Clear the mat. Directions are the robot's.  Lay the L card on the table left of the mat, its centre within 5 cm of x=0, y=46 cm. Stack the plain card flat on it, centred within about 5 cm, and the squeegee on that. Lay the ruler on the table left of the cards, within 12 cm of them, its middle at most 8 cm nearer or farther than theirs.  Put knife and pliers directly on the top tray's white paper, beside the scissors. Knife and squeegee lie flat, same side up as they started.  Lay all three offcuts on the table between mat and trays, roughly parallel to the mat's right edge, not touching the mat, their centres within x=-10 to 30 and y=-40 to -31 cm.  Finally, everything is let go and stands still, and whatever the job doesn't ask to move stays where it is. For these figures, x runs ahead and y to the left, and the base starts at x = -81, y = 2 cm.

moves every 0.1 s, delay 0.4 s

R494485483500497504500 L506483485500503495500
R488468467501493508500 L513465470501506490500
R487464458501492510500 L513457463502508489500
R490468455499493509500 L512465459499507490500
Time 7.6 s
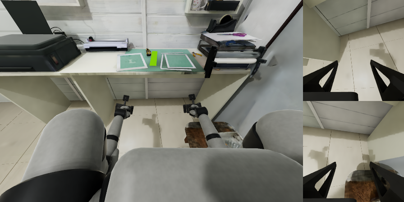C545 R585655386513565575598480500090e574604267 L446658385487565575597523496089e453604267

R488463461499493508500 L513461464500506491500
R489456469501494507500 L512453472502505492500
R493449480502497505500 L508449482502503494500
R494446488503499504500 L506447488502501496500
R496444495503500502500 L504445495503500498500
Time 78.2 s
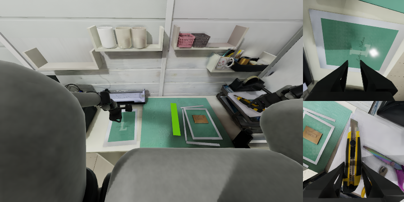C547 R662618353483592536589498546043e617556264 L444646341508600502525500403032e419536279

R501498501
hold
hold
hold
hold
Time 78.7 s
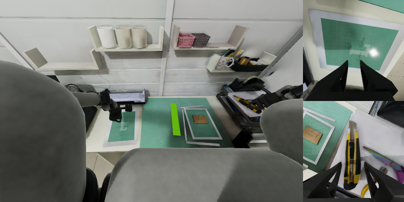C547 R662618353483592537588498547060e617556264 L444646341508600502525500403032e419536279

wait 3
R500493500
R500488500
R492473498500502500495
R483461496500504501495
R476475493499505499484
R471496489498506499487
R463514485497506501494
R476519486496504502500
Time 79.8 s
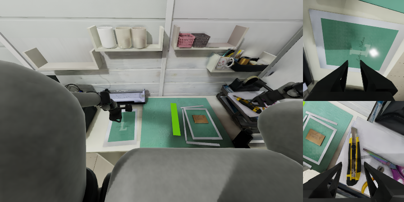C547 R659611354483591538589497546057e619555261 L444646341508600502525500403032e419536279

R476515489497504502491
R471505493499506501491
R460506493500506502494
R476508494499504503500
R476509495499504503492
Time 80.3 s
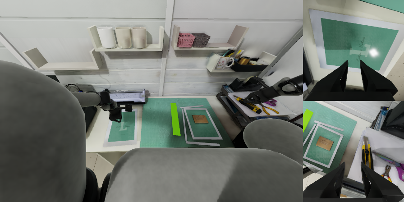C547 R646606352488591540592495538039e621555252 L444646341508600502525500403032e419536279

R471509495500506502493
R459511495500505502500
R475508495499504502500
R476509497500504502500
R473511497501506501500
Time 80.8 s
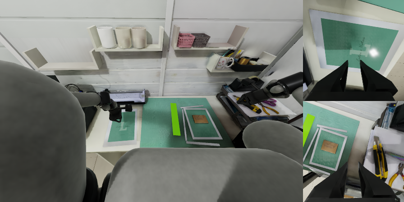C547 R634608350492591541595495530026e619563250 L444646341508600502525500403032e419536279

R462516496500505503500
R476512496499503503500
R478509498500503502500
R474511498501506500500
R463518496500506502500
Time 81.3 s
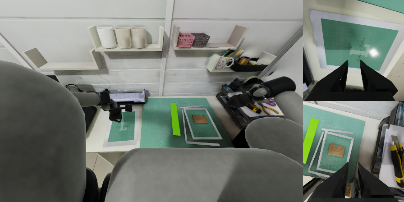C547 R619614348494590543598496522024e614575250 L444646341508600502525500403032e419536279

R475513496499503503500e487515502
R478510497499503502500
R473513497500505501500
R464519495499505502500
R477514495499503502500
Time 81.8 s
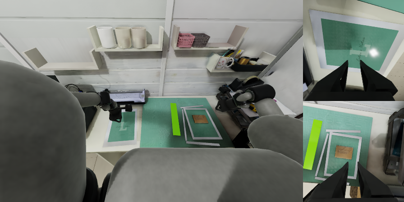C547 R606621347497590544599497514024e605588252 L444646341508600503525501403032e419536279

R478513496499503502500
R473514496500505502500
R463520494499505503500
R473511494498502503500 L500498500
R476508496499503502500e472507497 L500498503
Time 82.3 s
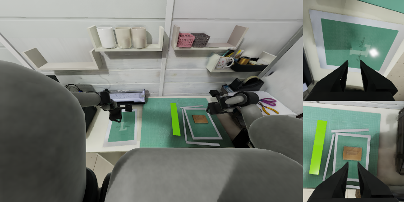C547 R594626347500589545600497507024e596596253 L444646341508600502525500403032e419536279

R472511496500505501500
R460518494499505503500
R474512495498503503500
R477509496499503503500
R473512496499505501500
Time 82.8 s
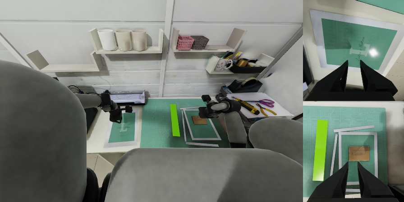C546 R588633351504589546600496499024e587603257 L449645344508600502526500404032e425535283

R464516495499504503500
R475511496499503503500
R488512498
R491515499
R491518497499501502500e489497492
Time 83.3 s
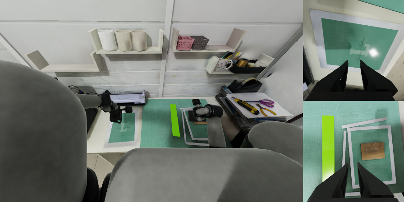C546 R574641350506589545600497492024e570609255 L449646344508600502526500404032e425535283

R494514497e487497494
R490510499
R492509499
R494509498e490496495
R493508498e487496496
